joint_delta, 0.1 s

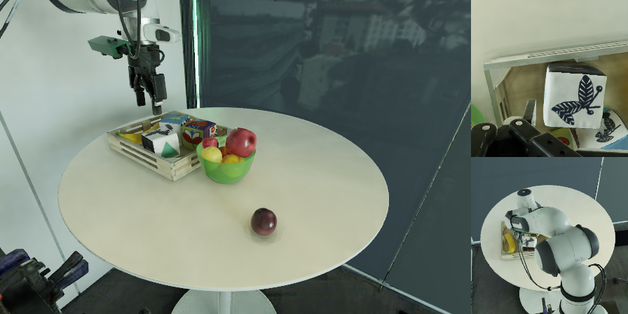R joints 3 14 11 -115 -2 128 29, 573 139 156, -2 1 -100, 22 98 1, 88. Camera 156 -412 387, 73 48 -49, 56 -83 3

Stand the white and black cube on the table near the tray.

R503522494520485508520500
